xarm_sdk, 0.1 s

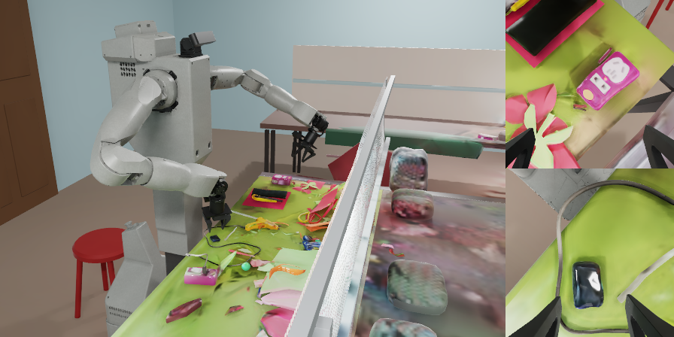R 287 -215 52, -14 15 -98, 73 68 0, 52. L 431 497 139, -41 -46 -79, -75 66 0, 89. Camera 972 -1648 881, -33 88 -34, 94 35 0
right.set_servo_cartesian([286.6, -214.7, 51.7, 180.0, -11.9, 133.2])
right.set_gripper_position(493)
left.set_servo_cartesian([431.3, 497.0, 138.5, 179.8, -38.0, -131.3])
left.set_gripper_position(837)

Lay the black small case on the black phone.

right.set_servo_cartesian([286.0, -219.7, 36.6, 180.0, -11.9, 134.8])
right.set_gripper_position(404)
left.set_servo_cartesian([431.2, 497.0, 138.5, 179.7, -38.0, -131.4])
left.set_gripper_position(847)
